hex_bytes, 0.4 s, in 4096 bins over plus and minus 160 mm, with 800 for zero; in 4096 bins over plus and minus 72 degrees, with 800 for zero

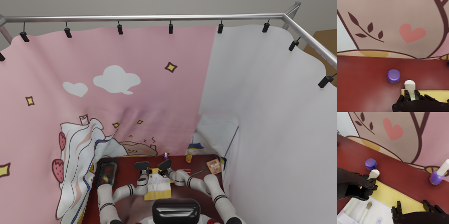R -41 1298 506, -35 80 50, 82 0 57, 54. L -163 1285 498, -5 81 59, 100 -1 9, 16. Camera 1316, 0 77 64, 100 0 0

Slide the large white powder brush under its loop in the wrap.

7FA8038008008008002156B77FF78B7FE7AC80BFFF
